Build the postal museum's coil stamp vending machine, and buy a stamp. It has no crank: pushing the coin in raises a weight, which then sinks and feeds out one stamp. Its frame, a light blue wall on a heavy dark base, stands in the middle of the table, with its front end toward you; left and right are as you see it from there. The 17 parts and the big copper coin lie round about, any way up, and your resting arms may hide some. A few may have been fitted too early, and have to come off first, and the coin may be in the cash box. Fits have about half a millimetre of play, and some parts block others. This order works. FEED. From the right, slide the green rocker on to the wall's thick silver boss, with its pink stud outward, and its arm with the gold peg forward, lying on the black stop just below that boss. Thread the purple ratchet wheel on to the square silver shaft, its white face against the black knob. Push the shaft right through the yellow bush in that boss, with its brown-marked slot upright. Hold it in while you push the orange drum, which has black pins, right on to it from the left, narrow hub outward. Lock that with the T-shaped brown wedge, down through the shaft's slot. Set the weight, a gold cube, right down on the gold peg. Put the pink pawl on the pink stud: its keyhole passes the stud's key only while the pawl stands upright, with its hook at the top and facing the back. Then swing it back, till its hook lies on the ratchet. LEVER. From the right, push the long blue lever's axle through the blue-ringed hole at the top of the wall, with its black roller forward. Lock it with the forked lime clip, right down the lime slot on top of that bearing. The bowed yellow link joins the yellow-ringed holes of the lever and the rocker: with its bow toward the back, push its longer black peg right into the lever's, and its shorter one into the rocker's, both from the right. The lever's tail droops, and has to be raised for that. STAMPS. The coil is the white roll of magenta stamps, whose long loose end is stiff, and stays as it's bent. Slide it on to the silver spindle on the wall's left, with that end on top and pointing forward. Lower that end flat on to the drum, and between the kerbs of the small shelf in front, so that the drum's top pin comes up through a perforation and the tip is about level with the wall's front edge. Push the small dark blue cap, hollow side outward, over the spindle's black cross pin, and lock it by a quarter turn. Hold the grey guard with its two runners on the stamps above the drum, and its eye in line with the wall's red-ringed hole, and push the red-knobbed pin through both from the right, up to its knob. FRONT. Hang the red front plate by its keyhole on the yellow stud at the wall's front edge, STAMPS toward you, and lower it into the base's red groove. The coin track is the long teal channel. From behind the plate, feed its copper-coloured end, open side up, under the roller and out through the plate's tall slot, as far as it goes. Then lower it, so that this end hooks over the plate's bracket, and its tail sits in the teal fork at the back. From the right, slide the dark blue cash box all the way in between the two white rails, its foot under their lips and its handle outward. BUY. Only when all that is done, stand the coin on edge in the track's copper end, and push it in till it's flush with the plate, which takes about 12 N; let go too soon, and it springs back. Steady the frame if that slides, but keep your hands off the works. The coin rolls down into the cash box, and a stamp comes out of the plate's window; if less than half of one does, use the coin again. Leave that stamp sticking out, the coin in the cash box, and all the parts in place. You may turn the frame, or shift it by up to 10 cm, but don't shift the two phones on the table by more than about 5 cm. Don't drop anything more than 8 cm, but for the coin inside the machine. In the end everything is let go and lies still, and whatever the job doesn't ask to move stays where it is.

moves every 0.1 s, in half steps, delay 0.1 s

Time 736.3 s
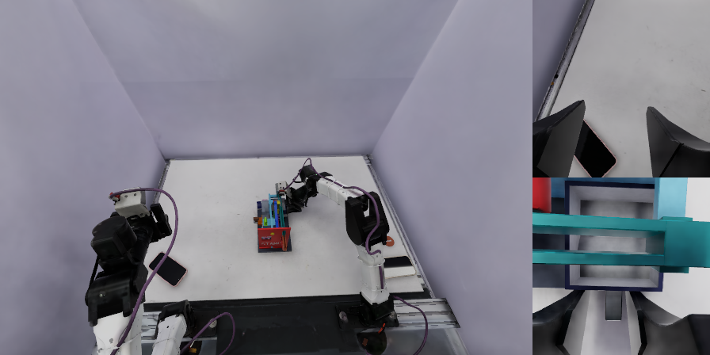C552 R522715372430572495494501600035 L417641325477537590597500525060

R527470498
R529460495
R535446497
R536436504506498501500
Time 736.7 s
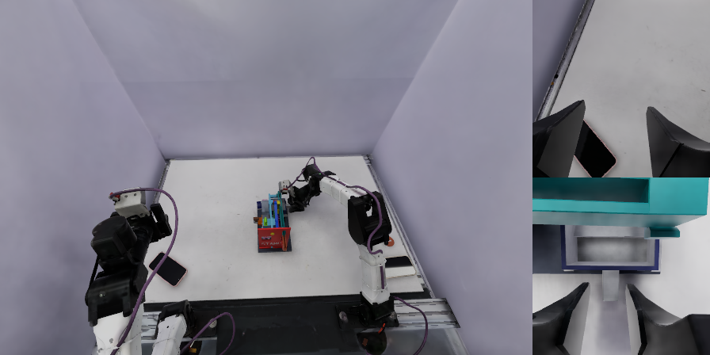C552 R526713373431572496497502600035 L417641325477537590597500525060

R524442504506496503500
R512452504508496503500
R500464500506494503500
R494474499504494503500
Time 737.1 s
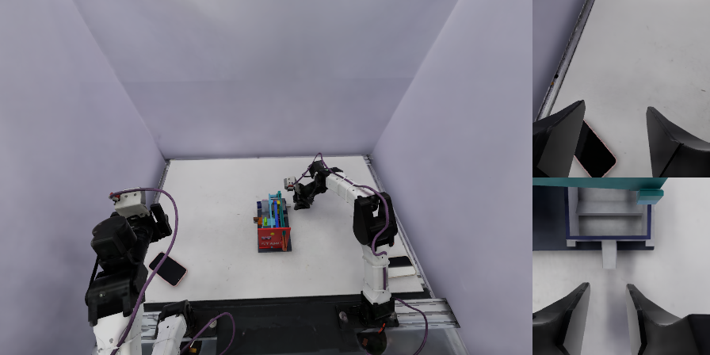C552 R530709373431572497497502600035 L417641325477537590597500525060

R494476499504496503500
R494474501504496503500
R494478501504496503500
R494480501
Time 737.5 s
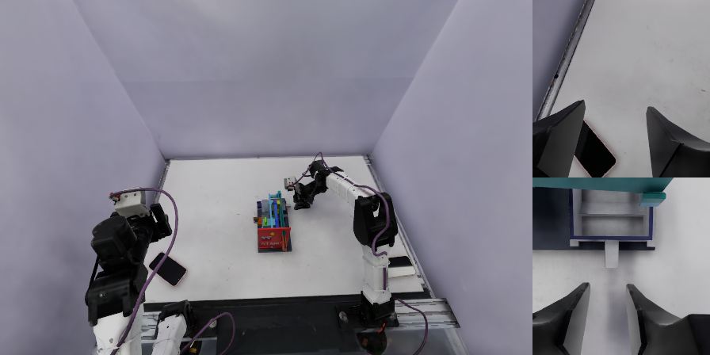C552 R530708373431572496496501600035 L417641325477537590597500525060

R496488499
R496496497
hold
hold
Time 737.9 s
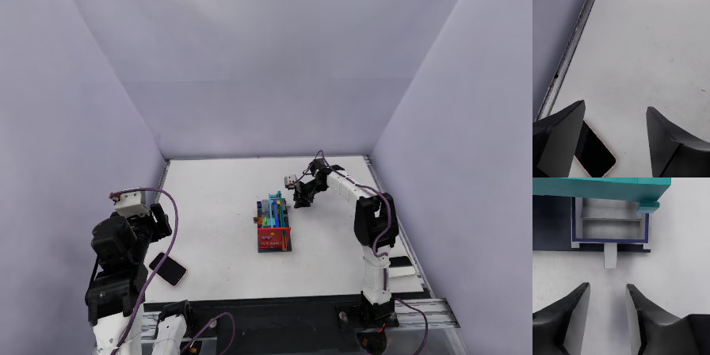C552 R530705373430571497495500600035 L417641325477537590597500525060

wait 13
R536498504501504492506
R574494508504508486506 L502498498
R622494507504514474510
R667496507506522464507
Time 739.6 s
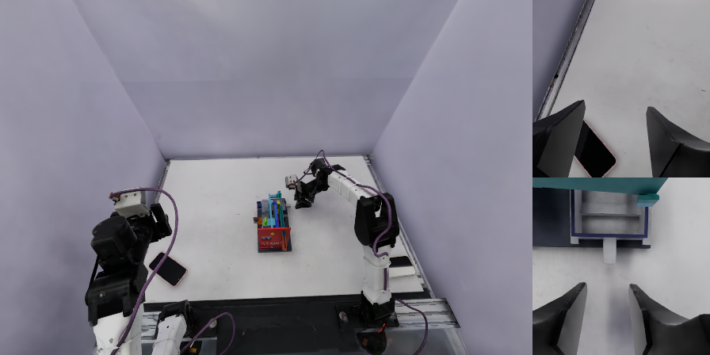C552 R533705374431572498496499600041 L417641325477537590597500525060

R691500494505526458511
R696506479501526454507
R692510462497524453510
R690510453494524450506
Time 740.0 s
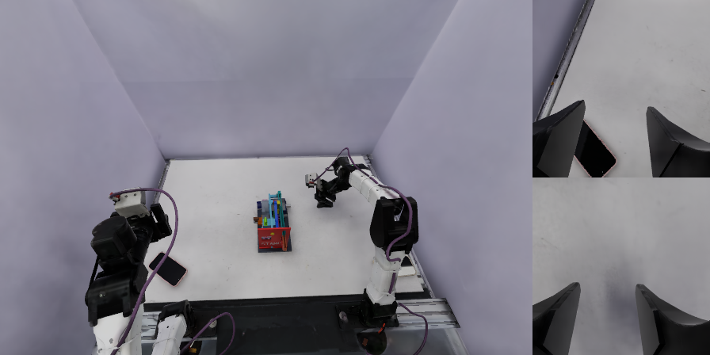C552 R559704375443582510511496599053 L417641325477537590597500525060

R688508439490522450511
R688506429488522449507
R682504414486520451505
R678502403482520450500
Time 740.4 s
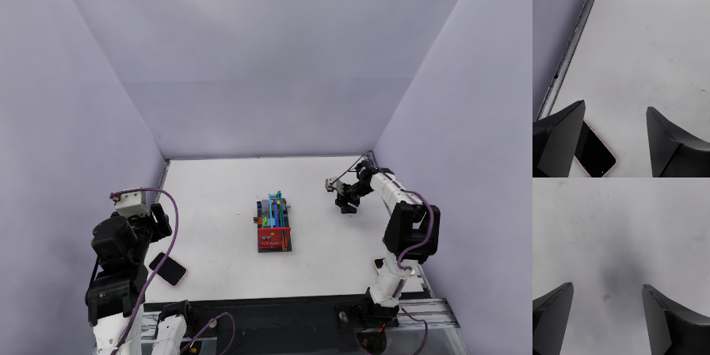C552 R586704369462591515524495597064 L418641325477537590597500525060

R670502389479520452500
R665502383475520451500
R650504374473518455500
R638504374472518459500
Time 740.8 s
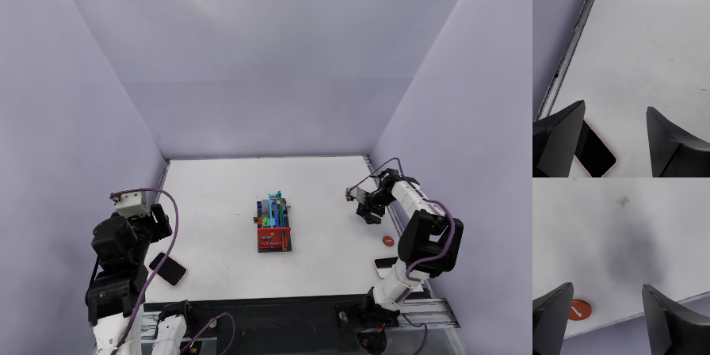C552 R610704355482598513536494593064 L418641324477538590597500525060

R608514392477514466500
R585520410482512473500
R551538435483504481500
R528552454484500487500
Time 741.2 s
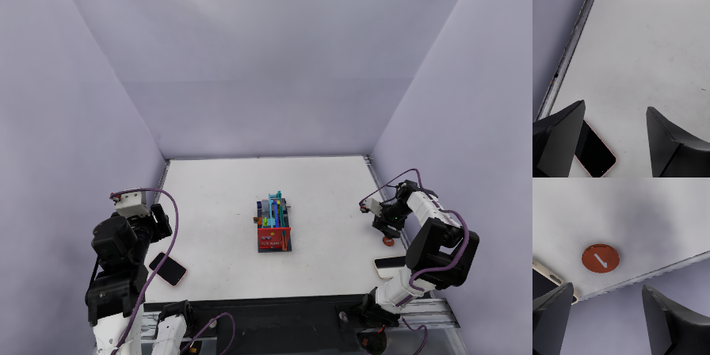C552 R625705341495600505545497589064 L418641324477538590597500525060

R517542472487498492500
R513530480491498492500
R514520486491498492500
R513518484491498494500
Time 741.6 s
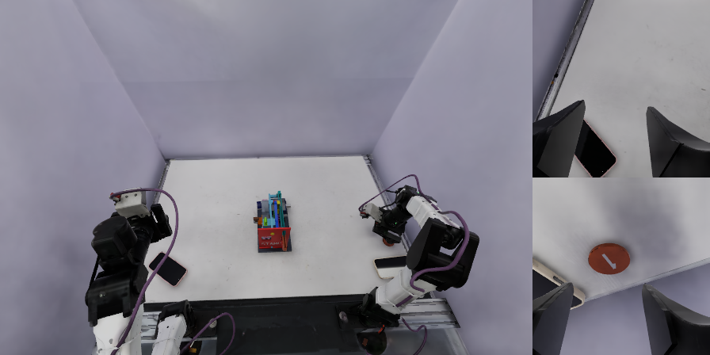C552 R626709338498600504545498589064 L418641324477538590597500525060

R511516482489498494500
R511516482488498496500
R509516481488500496500
R506514485492500499500
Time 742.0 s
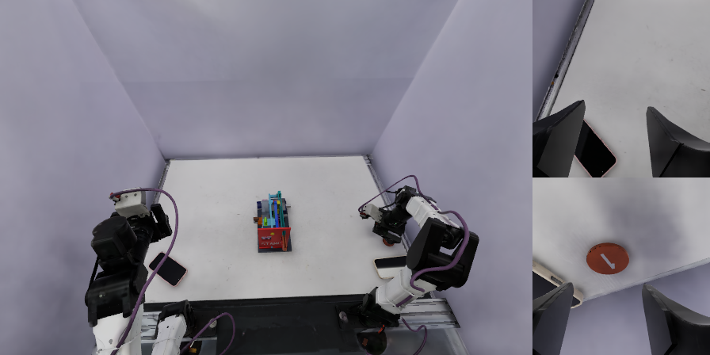C552 R626710338499600503544498590064 L418641324477537590597500525060

R504508488
R503502494
hold
hold
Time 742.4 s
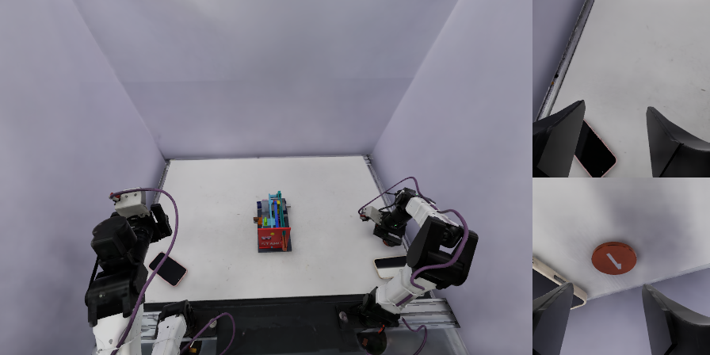C552 R627712336500600500544501590064 L418641324477537590597500525060

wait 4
R500504502
R502510502
R504514503
R504518501
R504522501
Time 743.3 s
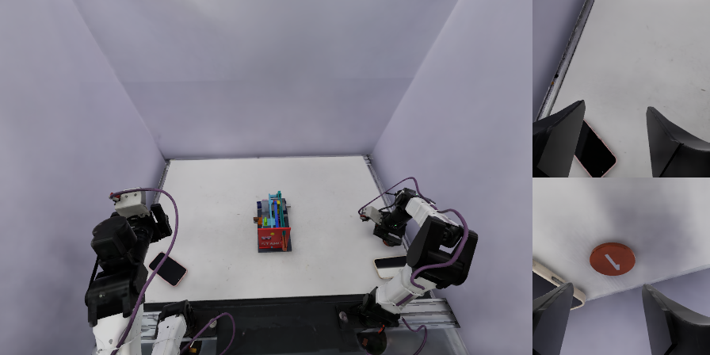C552 R628712336500600500544500590064 L418641324477537590597500525060

R502520500
R504520503
R504520503
R504518503
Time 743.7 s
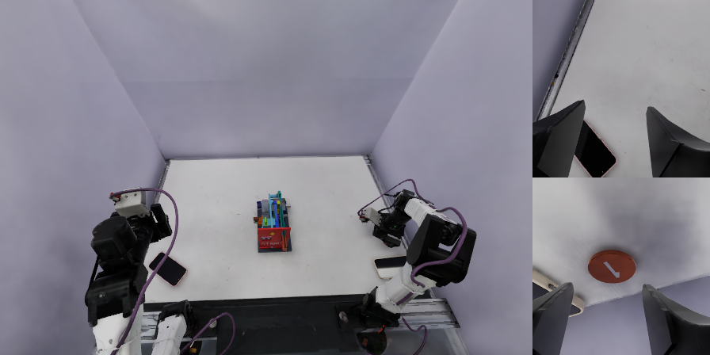C552 R628715336499600500544501590064 L418641324477537590597500525060

R502520500
R502520500
R502518500
R502518500
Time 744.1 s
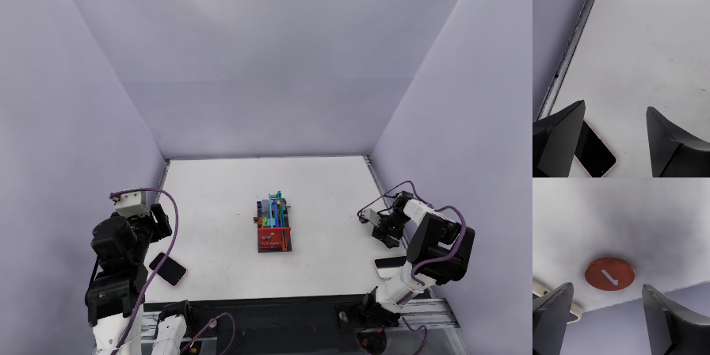C552 R628718336499600500544501590064 L418641324477537590597500525060

R502516502
R500514500
R500512500
R500512500
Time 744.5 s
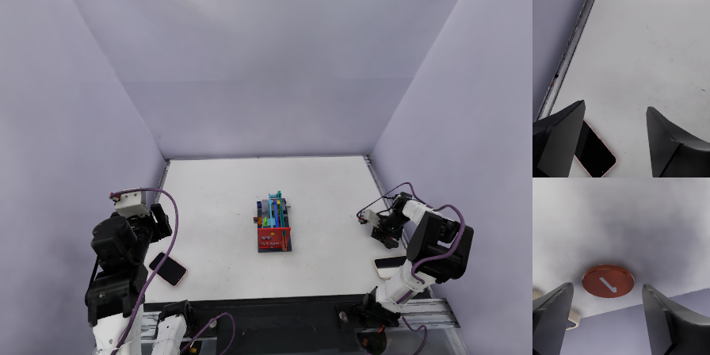C552 R629720337500600500544500590064 L418641324477537590597500525060

R500510500
R500512500
R498510498
R498508498
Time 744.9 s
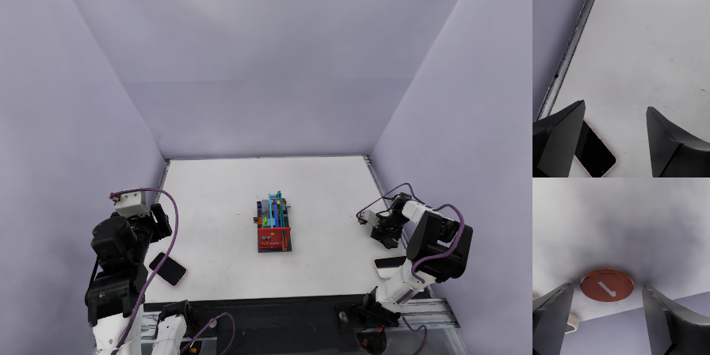C552 R629721337500600500544500590064 L418641324477537590597500525060

R498506498
R498506498
R498506498
R500500500
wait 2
R500498500
R498496500
R498494500
R498492502
R499492504
R500492502502500500470
R500492502502500500470
